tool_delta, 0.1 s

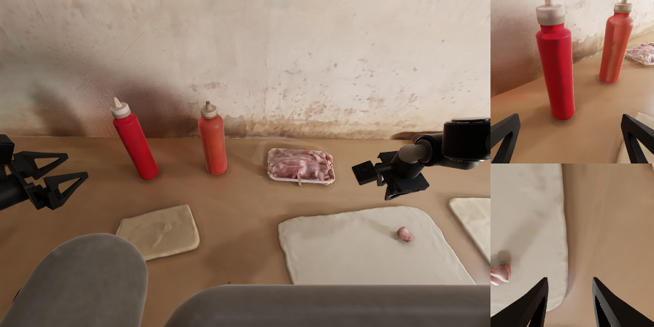R 350 481 373, 2 99 11, -11 -11 99, 38. L -384 389 367, 60 21 77, 78 1 -62, 89. Base. Camera 573, 0 72 70, 100 0 0

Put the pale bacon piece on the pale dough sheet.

R513528500501505506501 L500500500500500500499 B500500500
